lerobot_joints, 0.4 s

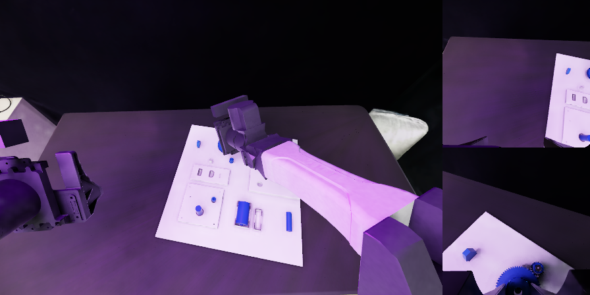R joints 20 126 90 -3 -1 0, 534 -52 49, 72 27 -63, 35 -94 0, 30. L joints -1 72 72 -43 0 -1, 333 243 231, 73 -1 -68, -1 -100 0, 74. Camera 210 -1 554, 52 -5 -85, -9 -100 0
{"right_j1.pos": 20.3, "right_j2.pos": 125.9, "right_j3.pos": 90.0, "right_j4.pos": -3.5, "right_j5.pos": -0.5, "right_j6.pos": -0.2, "right_grip.pos": 41, "left_j1.pos": -1.1, "left_j2.pos": 72.3, "left_j3.pos": 71.9, "left_j4.pos": -42.6, "left_j5.pos": -0.4, "left_j6.pos": -0.7, "left_grip.pos": 100}

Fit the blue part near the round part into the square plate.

{"right_j1.pos": 20.3, "right_j2.pos": 126.6, "right_j3.pos": 90.0, "right_j4.pos": -3.6, "right_j5.pos": -0.6, "right_j6.pos": -0.4, "right_grip.pos": 0, "left_j1.pos": -1.1, "left_j2.pos": 72.3, "left_j3.pos": 71.9, "left_j4.pos": -42.6, "left_j5.pos": -0.4, "left_j6.pos": -0.7, "left_grip.pos": 100}
